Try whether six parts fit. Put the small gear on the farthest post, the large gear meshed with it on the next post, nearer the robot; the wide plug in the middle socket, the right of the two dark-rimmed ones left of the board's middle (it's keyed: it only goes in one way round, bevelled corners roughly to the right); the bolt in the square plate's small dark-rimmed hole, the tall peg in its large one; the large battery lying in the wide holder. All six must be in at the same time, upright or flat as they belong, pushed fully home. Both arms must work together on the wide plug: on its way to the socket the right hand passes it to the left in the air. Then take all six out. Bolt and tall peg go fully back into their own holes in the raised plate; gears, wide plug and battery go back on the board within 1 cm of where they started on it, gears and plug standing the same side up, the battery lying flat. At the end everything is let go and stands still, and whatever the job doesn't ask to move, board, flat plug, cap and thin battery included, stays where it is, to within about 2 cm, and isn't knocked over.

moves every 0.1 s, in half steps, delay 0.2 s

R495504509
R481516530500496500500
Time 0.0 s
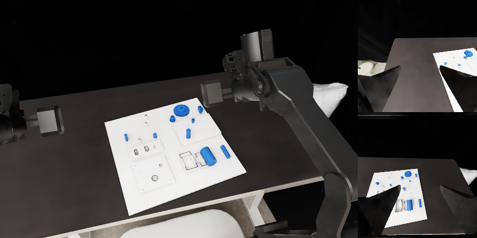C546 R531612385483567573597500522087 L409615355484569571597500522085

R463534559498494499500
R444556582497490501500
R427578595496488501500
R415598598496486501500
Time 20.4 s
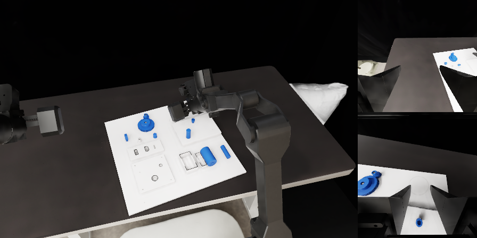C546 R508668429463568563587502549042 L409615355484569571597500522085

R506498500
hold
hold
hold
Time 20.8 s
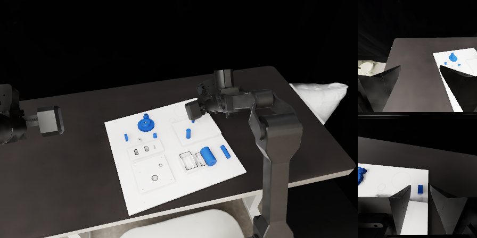C546 R518668430463567565588502548042 L409615355484569571597500522085

R498504499500508500495
R496510499500514500495
R498516499500512500500
R502516501
R502516501
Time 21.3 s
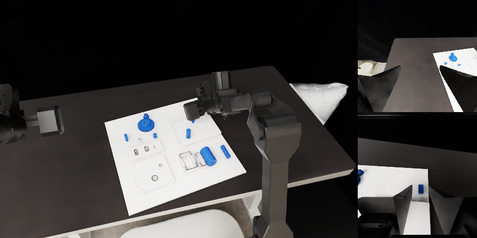C546 R518669430467567567590502543036 L409615355484569571597500522085

R500514500
R500512500
R500512500
R503512499
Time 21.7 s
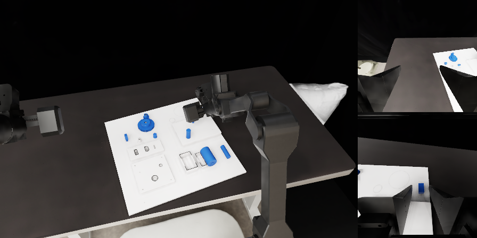C546 R518672430468566567591502542036 L409615355484569571597500522085

R502508501
R500506500500500500488
R500506500500500500488
R500504500500500500480
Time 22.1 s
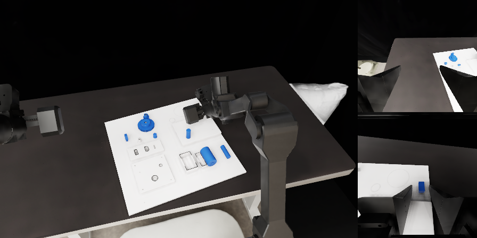C546 R518673430468567567591502542031 L409615355484569571597500522085

R500502500500500500485
R500502500498500499492
hold
hold
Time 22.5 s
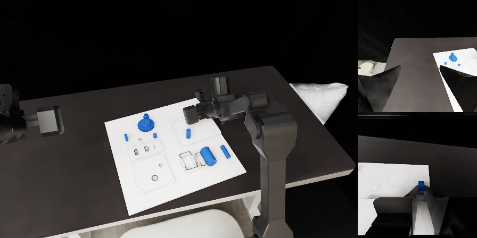C546 R518674430468566567591502542009 L409615355484569571597500522085

hold
R500498500
R500494500
R503486499
R500480500
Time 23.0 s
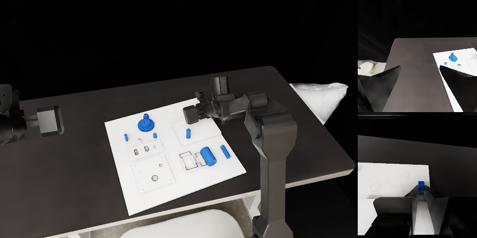C546 R518674430468567567591502542009 L409615355484569571597500522085

R499484502
R500492500
hold
hold
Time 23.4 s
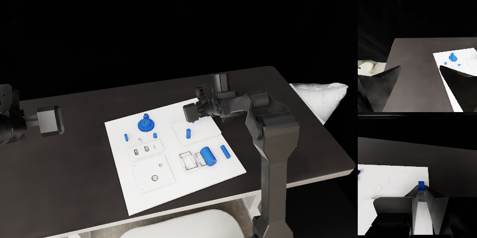C546 R518671430468567567591502542009 L409615355484569571597500522085

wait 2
R503496499
R513486494498502495500
R525472483494504487500
R537458473489506482500
R544448464488508479500
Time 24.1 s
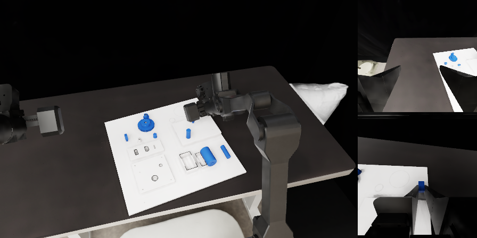C546 R519669429469569566591501541009 L409615355484569571597500522085

R550442454486508478500
R554440442485506476500
R552438435483506475500
R548444434484506478500
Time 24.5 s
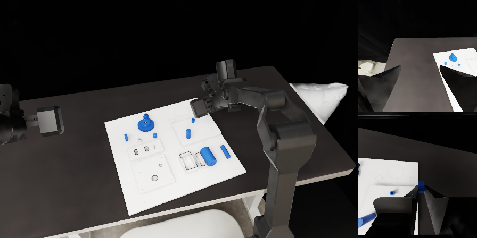C546 R528659421483578561592491537009 L409615355484569571597500522085

R542450440488504481500
R534462450490502486500
R521476469493502491500
R506492487
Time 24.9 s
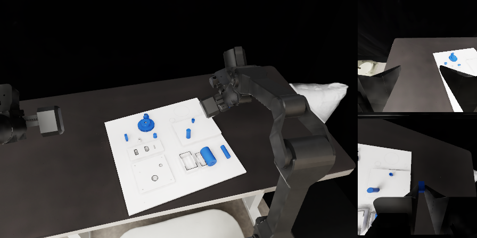C546 R537648409497585553591481536009 L409615355484569571597500522085

hold
hold
hold
hold
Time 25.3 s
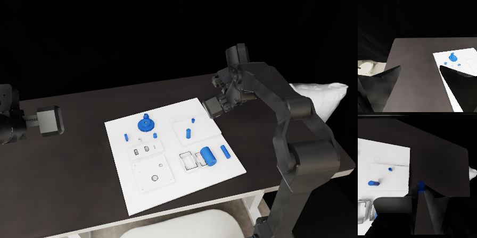C546 R539646406499586551591479536009 L409615355484569571597500522085

R504510495497500497500
R513536481482500492500
R524570460463500485500
R536592438446500477500
R545600418435498473500
R551594401428494471500
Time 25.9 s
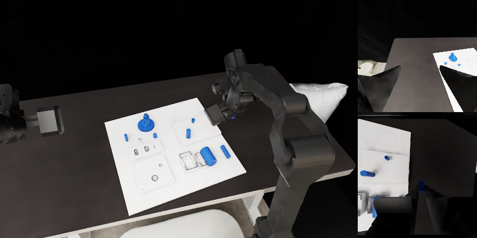C546 R543657399508595531589479541009 L409615355484569571597500522085

R550578390421492471500
R550558392422490473500
R545536399428488477500
R538518416436488482500
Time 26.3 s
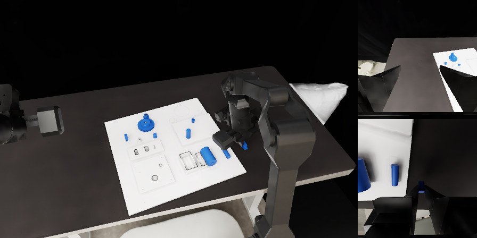C546 R553673378526594481583488554009 L409615355484569571597500522085

R528506438450490487500
R517500463469494491500
R507500486489498496500
hold
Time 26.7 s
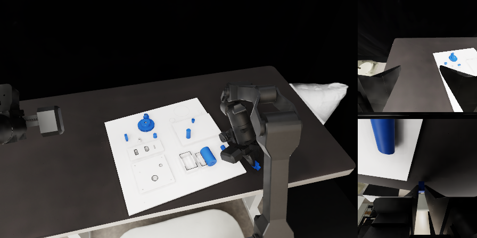C546 R559675365537580452579500562009 L409615355484569571597500522085

hold
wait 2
R502504501497502501500
R503510499494504504500
R502510501
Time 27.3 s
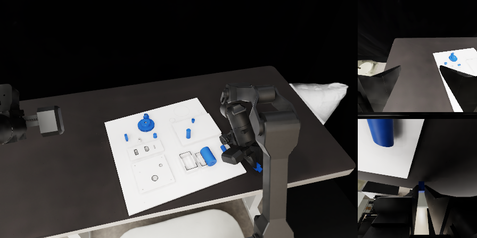C546 R559675364537579452579501562009 L409615355484569571597500522085

R500508500
R500508500
R499508502
R500504500500500500514
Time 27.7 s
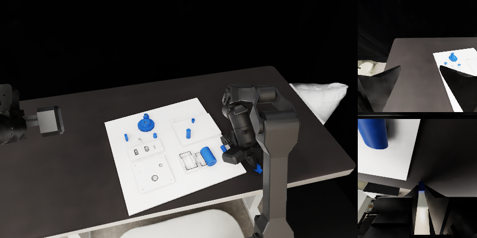C546 R559677364535579449580503560009 L409615355484569571597500522085

R500502500500500500514
R500502500500500500510
hold
hold
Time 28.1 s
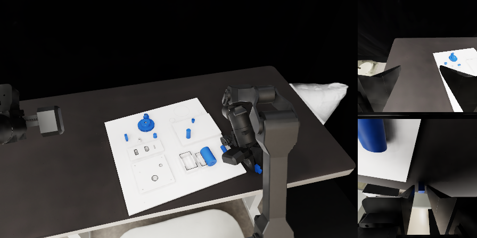C546 R559678364535579450580503560020 L409615355484569571597500522085

hold
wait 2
R500488500500500500507
R498476499500500500507
R499478502
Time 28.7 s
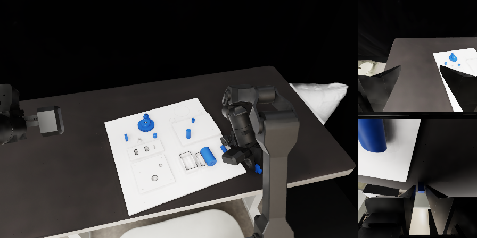C546 R559677364535579449580503560026 L409615355484569571597500522085

R500480500
R500474500
R500480500
R500492500
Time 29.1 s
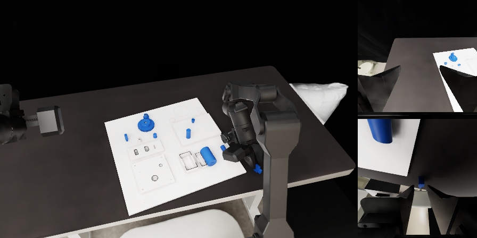C546 R559673364535579449580503560028 L409615355484569571597500522085

hold
hold
R500482506508500501500
R497448514525500502500
R497438514529500502500
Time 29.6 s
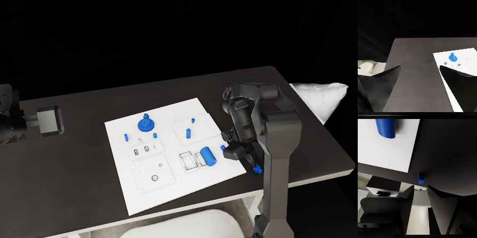C546 R559671364535579450580503561028 L409615355484569571597500522085

R497466508516500501500
R500492500
hold
hold
